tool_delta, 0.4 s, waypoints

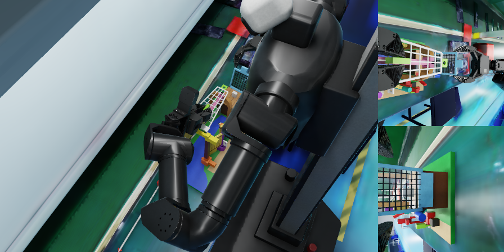R 226 1135 1020, -49 50 -71, 82 0 -57, 92. L 61 1042 780, 49 50 71, 82 0 -57, 9. Camera 1265, 0 83 56, 100 0 0

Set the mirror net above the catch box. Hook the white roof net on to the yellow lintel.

R500500500500500500501 L494500492499500499491
